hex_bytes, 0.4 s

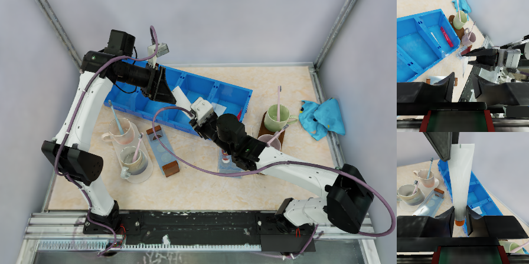R -26 714 458, -64 19 75, 70 -27 66, 27. L -103 638 483, 84 53 10, 43 -54 -73, 45. Camera 964, -2 87 49, 100 3 0

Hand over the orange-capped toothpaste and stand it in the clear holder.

800800800800800800FFF7E88018BC7A482884D73E
